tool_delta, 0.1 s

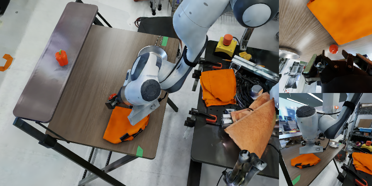R -88 1130 706, -37 82 44, -75 1 -66, 76. Camera 1173, 0 84 54, 100 0 0

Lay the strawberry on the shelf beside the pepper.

R502506525499500500501
